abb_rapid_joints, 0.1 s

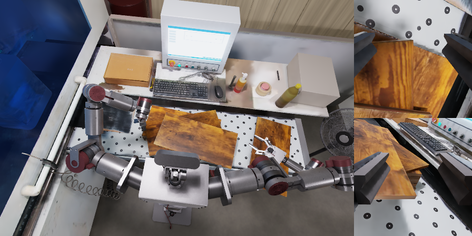R joints 60 1 -123 -81 44 -71 8, 300 -470 248, 58 80 -15, 79 -50 34, 53. L joints -40 73 47 -110 82 -58 -23, 386 279 181, 35 18 -92, 88 25 39, 66. Camera -184 -4 1379, 46 3 -89, 10 -99 2
T_ROB_R: MoveAbsJ [60.4,1.5,-123.5,-81.0,44.4,-71.0,8.3], vmax, fine, tool0;
T_ROB_R: g_MoveTo 53.0;
T_ROB_L: MoveAbsJ [-40.5,72.9,47.3,-109.8,81.7,-57.8,-23.1], vmax, fine, tool0;
T_ROB_L: g_MoveTo 66.4;

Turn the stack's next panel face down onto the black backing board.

T_ROB_R: MoveAbsJ [66.3,-8.5,-123.3,-71.6,33.5,-76.4,-1.0], vmax, fine, tool0;
T_ROB_R: g_MoveTo 47.5;
T_ROB_L: g_MoveTo 67.9;
